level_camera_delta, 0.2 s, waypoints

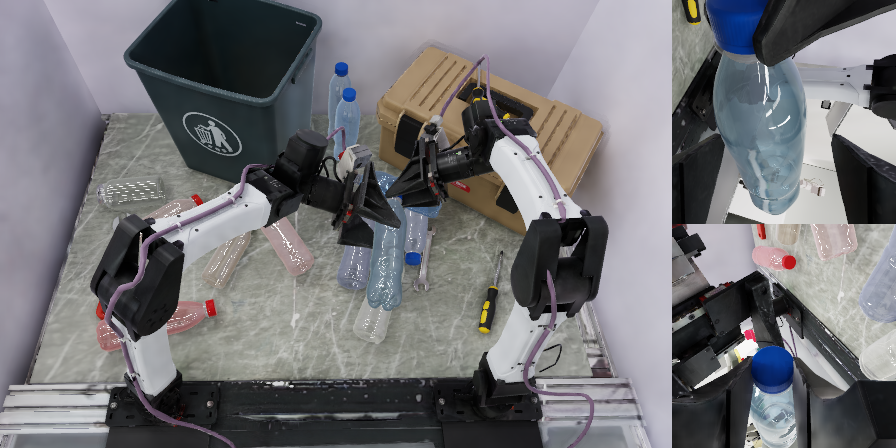R 131 725 504, -88 47 3, 47 88 -9, 29. L 105 714 420, 95 27 -16, 26 -96 -3, 81. Camera 957, 2 85 52, 100 -3 0

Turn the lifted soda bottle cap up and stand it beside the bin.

R500500500500500500471 L516513507500497501501
